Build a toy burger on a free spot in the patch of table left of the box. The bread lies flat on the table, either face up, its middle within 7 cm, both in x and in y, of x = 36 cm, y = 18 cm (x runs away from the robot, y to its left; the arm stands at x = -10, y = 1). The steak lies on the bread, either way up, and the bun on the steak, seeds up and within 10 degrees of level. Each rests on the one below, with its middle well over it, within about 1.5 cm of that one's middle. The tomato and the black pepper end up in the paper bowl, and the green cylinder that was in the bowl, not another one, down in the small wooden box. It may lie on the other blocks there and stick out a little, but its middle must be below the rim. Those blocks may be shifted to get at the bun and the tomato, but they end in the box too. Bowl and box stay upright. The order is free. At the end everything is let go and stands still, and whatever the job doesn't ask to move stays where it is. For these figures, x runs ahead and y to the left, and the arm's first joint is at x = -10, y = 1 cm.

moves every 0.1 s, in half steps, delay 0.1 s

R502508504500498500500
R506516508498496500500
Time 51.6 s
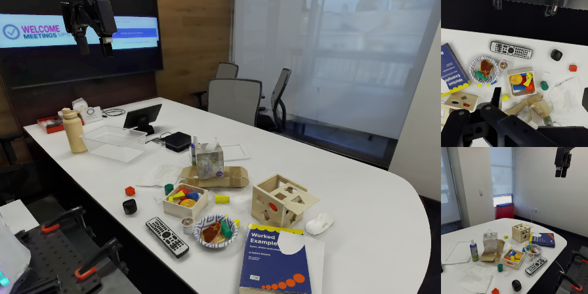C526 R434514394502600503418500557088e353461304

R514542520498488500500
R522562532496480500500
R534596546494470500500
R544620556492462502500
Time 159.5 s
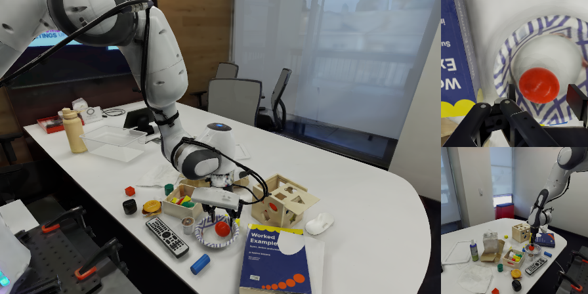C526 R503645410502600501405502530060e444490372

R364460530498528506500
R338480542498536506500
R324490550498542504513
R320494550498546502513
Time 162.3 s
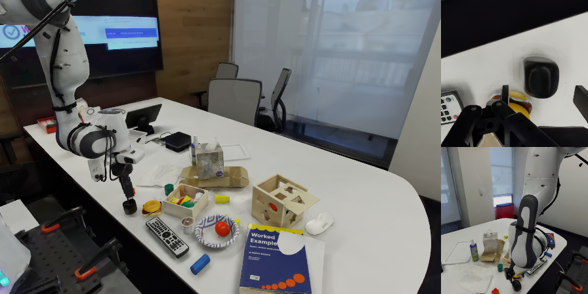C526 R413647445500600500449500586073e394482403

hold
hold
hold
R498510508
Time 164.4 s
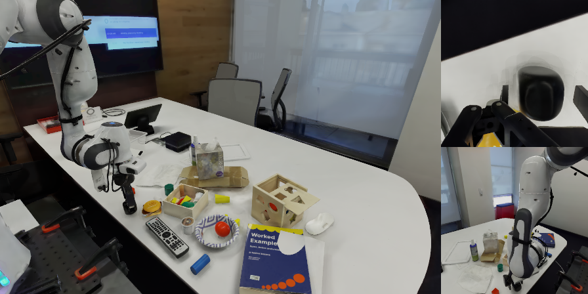C526 R412658446499600500450500587073e396492409

hold
hold
R502498498500498500460
R502498498500500500460
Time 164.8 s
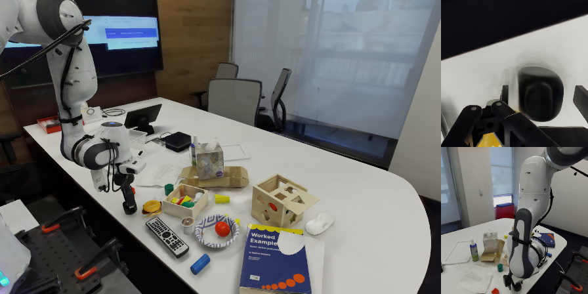C526 R411658446499600500449500586072e396492409

R502498498500500500460
R500498498500500500460
R500498498500500500460
R500498498500500500460
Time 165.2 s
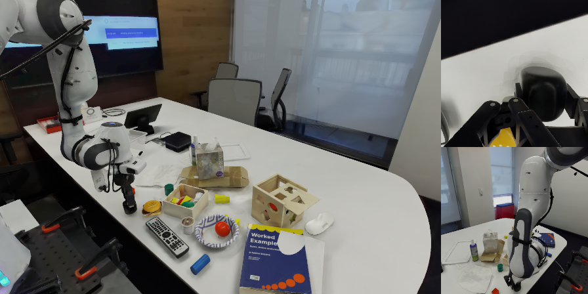C526 R412658446499600500449500586046e396492409

R500498498500500500460
R500498498500500500460
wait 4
R498488496
R496478494
R496448492
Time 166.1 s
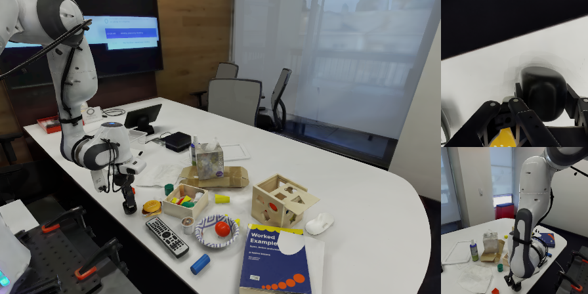C526 R412658446500600500449500586046e396492408

R496420494
R502396494
R508380490
R538400474
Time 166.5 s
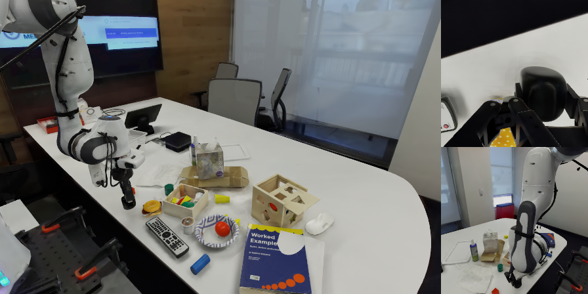C526 R412648446500600502449498586046e396484403

R566422460
R606458440
R636486426
R662502418
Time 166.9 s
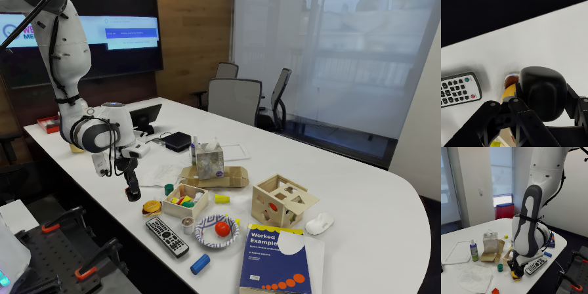C526 R422640441501600502449499586046e399476396

R674508418
R674512422
R672516428
R672520436
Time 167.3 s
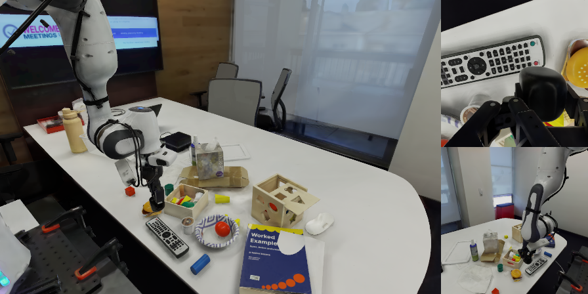C526 R448640426501600501450500586046e414476389

R672524440
R668526446
R664528448
R642526458
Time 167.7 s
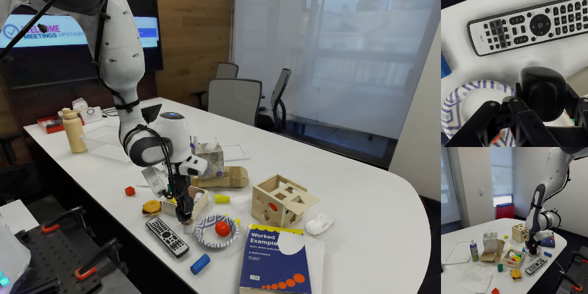C526 R473641414501600501450499586046e428479381

R622526468
R588524484
R562520494
R536516506
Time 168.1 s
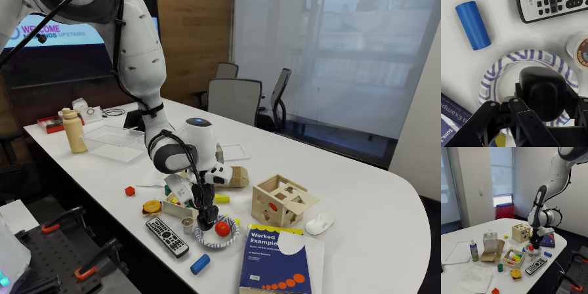C526 R491643406501600501450499586046e436483376

R520514510
R512512512
R510510510
R510508510
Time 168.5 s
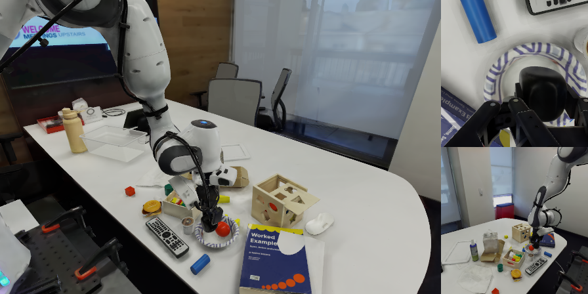C526 R492643406500600501450499586046e438484376

R510508510
R510506508
R506506506
R504504502
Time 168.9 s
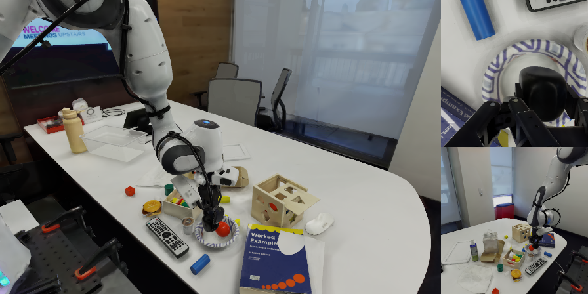C526 R493644407499600501449499586046e438485376

hold
hold
hold
hold
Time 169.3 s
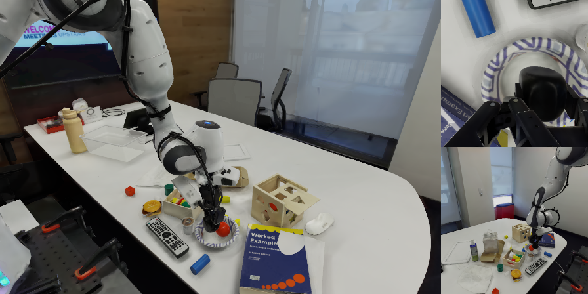C526 R494645408499600500448500585046e438486377

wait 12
R498508502500506500490
R498516502500510500490
R498536504500512500490
R500558504500512500490
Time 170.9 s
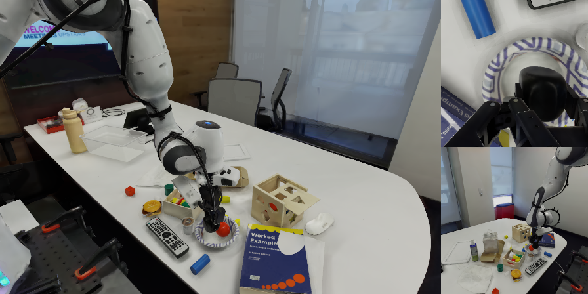C526 R494645407499600500450499587046e438486377

R502570506500508498490
R506574508500506496490
R508566510502504496490
R506556512502504496490
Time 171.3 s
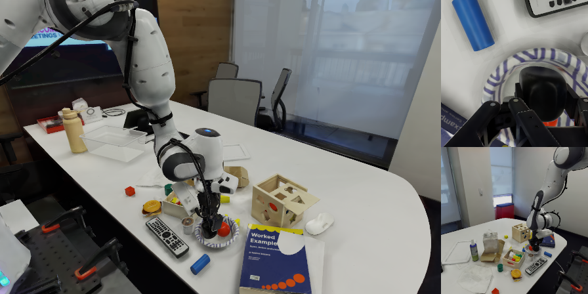C526 R492652406497600499453500588046e440491379

R508540514502504496490
R510528514504504494490
R512520514504504494490
R512516514504504494490
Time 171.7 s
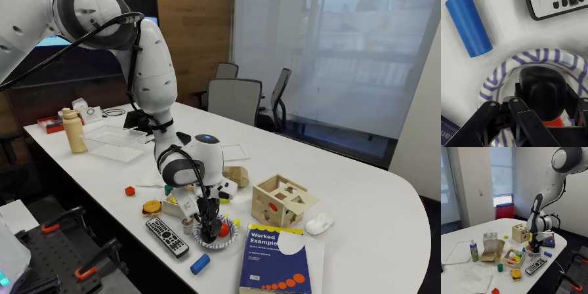C526 R492655406498600498453500588046e441494380

R510516514502504496490
R510516512
R508516512
R506514508
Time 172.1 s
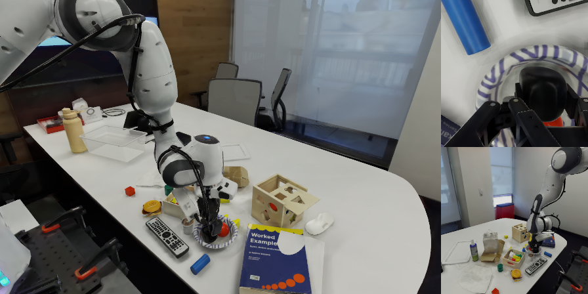C526 R492656407499600499454500589046e441495380

R504510504
R504504502
hold
R502496500
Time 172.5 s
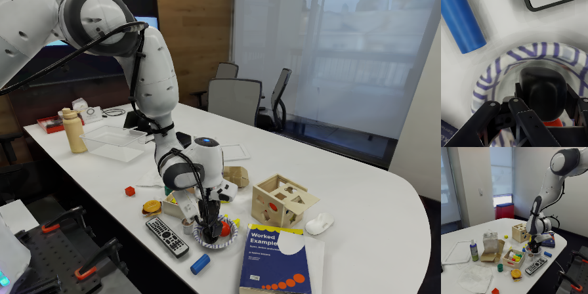C526 R493658408500600500455500589046e442496381

R500494498
R498496498
R498496496
R498496496
R498496496
R498496496
R498496496
R498496496
R498496496
R498496496
R498496496
R498496496
R496496496
R496496498500498500514
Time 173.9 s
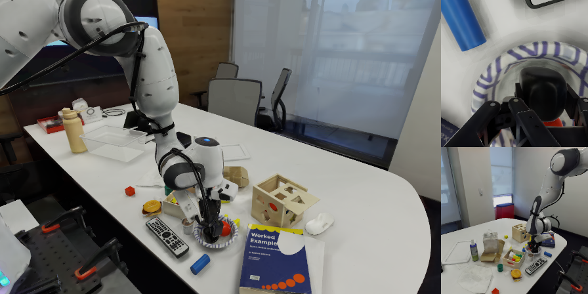C526 R493657408500600500455500589046e442496381

R496498498500498500509
R498498498500498500509
hold
hold
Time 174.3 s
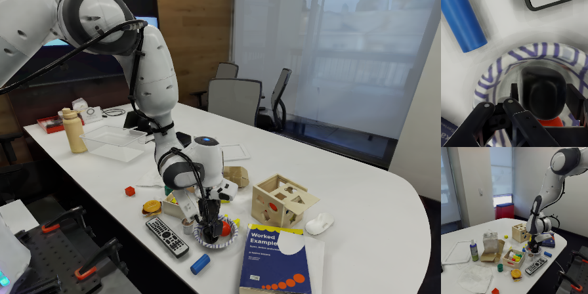C526 R493657407500600500455500589055e442496381

hold
hold
hold
hold
hold
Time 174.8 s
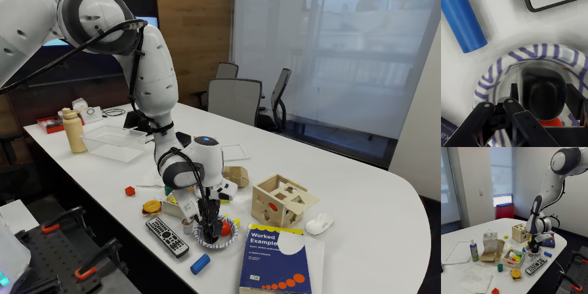C526 R493657407500600499454500589055e441495381

hold
R500494500
R498486498
R494462496
R492438494
R490422486
R488416478
R480440452498484502500
